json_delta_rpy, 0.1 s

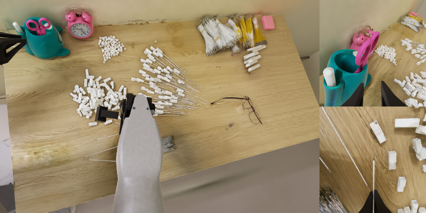R 560 -118 46, 2 -1 -100, 73 68 1, 2. L 453 240 153, 94 -2 -34, 8 -96 28, 21. Camera 407 -173 776, 35 5 -94, 72 -65 24

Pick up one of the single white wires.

{"right": {"position": {"x": 5.4, "y": -2.8, "z": 0.1}, "rotation": {"roll": 0.0, "pitch": -0.1, "yaw": -4.1}, "grip": 0.00}}
